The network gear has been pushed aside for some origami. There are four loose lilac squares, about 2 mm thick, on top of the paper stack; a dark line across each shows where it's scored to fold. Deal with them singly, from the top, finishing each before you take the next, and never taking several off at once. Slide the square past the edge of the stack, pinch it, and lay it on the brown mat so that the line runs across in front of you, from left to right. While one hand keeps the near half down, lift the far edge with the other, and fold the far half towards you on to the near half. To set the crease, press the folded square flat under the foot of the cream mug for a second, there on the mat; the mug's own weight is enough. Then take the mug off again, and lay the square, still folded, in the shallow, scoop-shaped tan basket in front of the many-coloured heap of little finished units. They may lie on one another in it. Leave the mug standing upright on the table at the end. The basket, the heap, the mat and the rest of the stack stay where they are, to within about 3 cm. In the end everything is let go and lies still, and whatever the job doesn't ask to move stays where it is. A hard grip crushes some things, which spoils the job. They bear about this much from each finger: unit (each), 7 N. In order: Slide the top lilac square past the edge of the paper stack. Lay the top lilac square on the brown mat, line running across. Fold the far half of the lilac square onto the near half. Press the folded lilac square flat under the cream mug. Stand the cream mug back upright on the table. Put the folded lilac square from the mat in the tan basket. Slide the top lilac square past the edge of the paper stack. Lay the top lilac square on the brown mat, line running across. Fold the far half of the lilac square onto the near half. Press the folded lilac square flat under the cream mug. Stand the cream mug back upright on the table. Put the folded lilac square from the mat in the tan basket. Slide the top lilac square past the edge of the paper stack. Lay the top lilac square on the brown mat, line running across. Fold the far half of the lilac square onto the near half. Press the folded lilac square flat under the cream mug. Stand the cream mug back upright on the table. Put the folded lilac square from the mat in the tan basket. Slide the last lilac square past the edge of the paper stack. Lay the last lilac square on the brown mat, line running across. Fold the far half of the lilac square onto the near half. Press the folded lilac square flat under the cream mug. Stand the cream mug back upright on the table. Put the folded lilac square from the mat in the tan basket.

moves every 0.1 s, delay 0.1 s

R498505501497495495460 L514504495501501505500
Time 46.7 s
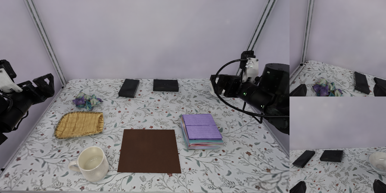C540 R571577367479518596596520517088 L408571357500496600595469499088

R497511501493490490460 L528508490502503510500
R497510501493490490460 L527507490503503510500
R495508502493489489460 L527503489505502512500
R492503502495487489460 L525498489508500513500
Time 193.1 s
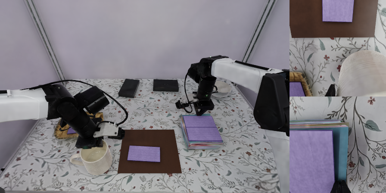C540 R561629367501600497502503600000 L460623325519598511499512401011

R500498506504500502500 L547486517504498496490
R500498505503500502500 L547485518504498495490
R500498505503500501500 L535486515504498496490
R500498505503500501500 L537485516504498496490
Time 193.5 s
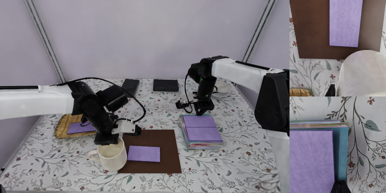C540 R561629367501600497502503600000 L473623329519597512498512401011

R500498505503500501500 L539485516504498496490
R500497504 L547484518504498495490
R500498504 L537485514504498495490
R500498504 L534486513503498496490
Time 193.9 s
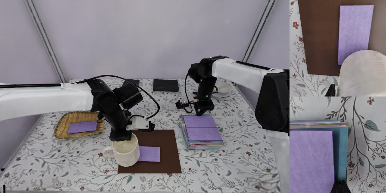C540 R561629367500600498502502600000 L485624333521597513499514401011

R500498503 L535485514503498496490
R500498502 L535483515504498496490
R500498501 L536484514504499495490
R500498500 L531484511503499496490
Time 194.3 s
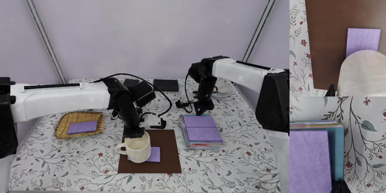C540 R561629368500600499502501600000 L495624336522596514500515401011

R500498499 L523483510503499497490
R500498499 L514488509502499498490
R500498499 L504494505501499500490
R500498499 L500498503500499501490
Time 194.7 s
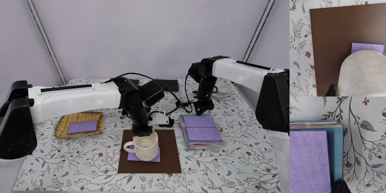C540 R561629368500600500502500600000 L501625338523596515500515401011

R500498500 L501500504501499501490
R500498500 L502496504
R499498500 L501495504501499499490
L500494503
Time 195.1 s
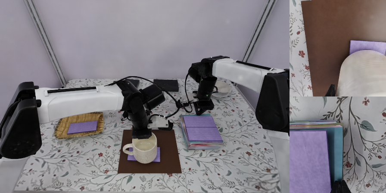C540 R561629368500600500502500600000 L500629338520597513499513401011

L499496502501499499490
L498498501
L500499502501499499490
L501499503501499499490
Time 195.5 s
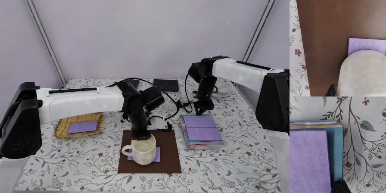C540 R561629368500600500502500600000 L499631337518598512499512401011

L503496504
L503496504
L503496504
L503496504
L503496504
L503496504
L503496504
L503496504
L503496504
L503496504
L502496503
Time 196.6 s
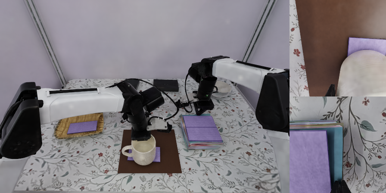C540 R561629368500600500502500600000 L499631337518598512500512401011

L502496503
L502496502
L502496502
L502497501
L502497501
hold
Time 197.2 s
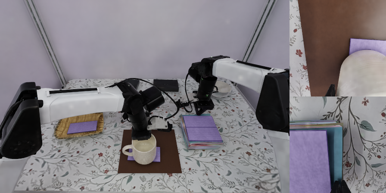C540 R561629368500600500502500600000 L500630338518597513500513401011

hold
hold
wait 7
L499500499500500501514
L499500499500500501511
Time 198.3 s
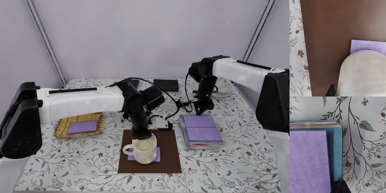C540 R561629369500600500502500600000 L500630338519597513500514401011

L499500499500500501510
L496504498
L494506498
L494506498
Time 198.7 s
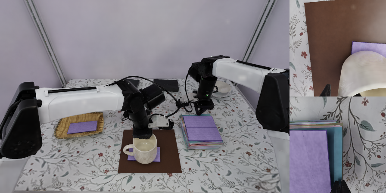C540 R561629368500600500502500600000 L501629339520597514500514401021

L494506498
L495506497
L495506497
L496505498
L497503499
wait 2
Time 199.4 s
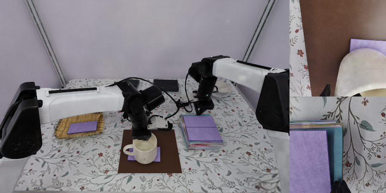C540 R561629368500600500502500600000 L500630338518597513500513401021

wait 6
L501500500500500499478
L501500500500500499478
L500500500499500500489
L500500500499501500490
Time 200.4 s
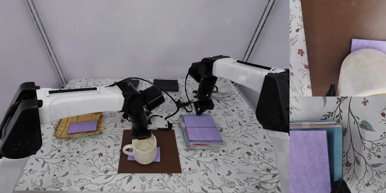C540 R561629368500600500502500600000 L500630338518597514501514401010

L500500500499501500490
hold
R500496500 L501494499500501498490
R500492500 L502487500501501497490
R500494500 L502477500502501495490
R501500499 L503468500503501493490
R501505498 L503461500504501492490
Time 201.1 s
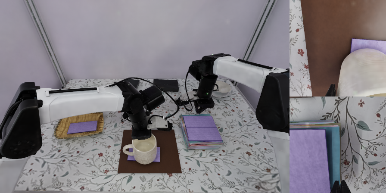C540 R561627369499600501502499600000 L500630338518597514501514401010

R501507498 L504455499505501490490
R501507498 L493456497505501491490
R501507498 L483460495504501491490
R501507498 L472465493504501493490
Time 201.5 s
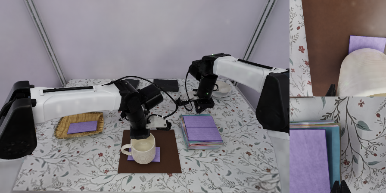C540 R561627369499600501502499600000 L497628337518597514501514401010

R501507498 L468469494504501492490
R501506498 L473470499504501491490
R500504499 L473472500504501491490
R500502500 L475473500504501491490
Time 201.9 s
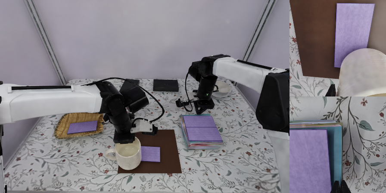C540 R561628368500600500502500600000 L483626331515598512500512401010

L471476497504501491490
L480477499504502491490
L479477499504502492490
L478479499504502492490
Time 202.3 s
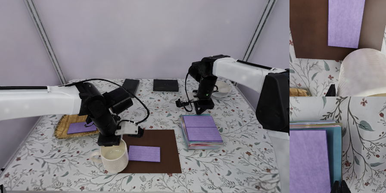C540 R561628369500600500502500600000 L472625328514598511501511401010

L470482496503502493490
L477482497503501493490
L478486498503502493490
L477493497503502494490
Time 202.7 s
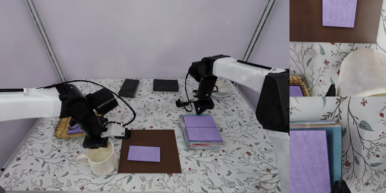C540 R561628369500600500502500600000 L461624325514598511501511401010

L473499495502502495490
L483507499503502495490
L499513504504502493490
L510514507505502492490
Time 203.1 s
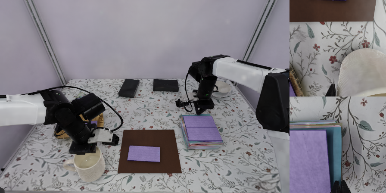C540 R561628369500600500502500600000 L451628322512599509501509400010

L513511509505502492490
L514503510504501492490
L513502509504501493490
L510501507503501495519
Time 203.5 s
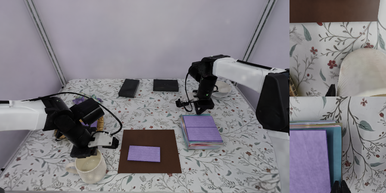C540 R561628369500600500502500600000 L452632322515598511500511401010

L509501507502501495519
L509501507502501495517
L508500506502501496500
L505500505
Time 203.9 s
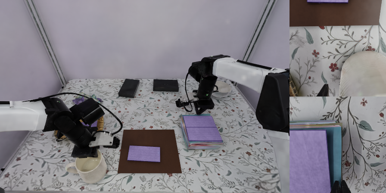C540 R561628369500600500502500600000 L453632323518598512500512401027

L502501503
L497486500
L494472498
L503460498500500502540
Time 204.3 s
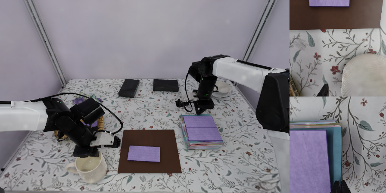C540 R561628369500600500502500600000 L454632323519598512500512401027

L515450498499500502540
L530459500499501504540
L534480496496501508518
L533499494494500511512
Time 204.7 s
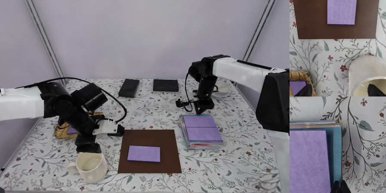C540 R561628369500600500502500600000 L461620326521597513498514401077

L531505495494498513500
L533502498496497511500
L534500499497498510500
L533504497497498510500
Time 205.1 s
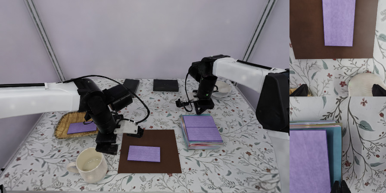C540 R561628369500600500502500600000 L475623327514599507495508400084

L531507496497498511500
L527508495497498511500
L517504495498498509500
L511502494498498509500
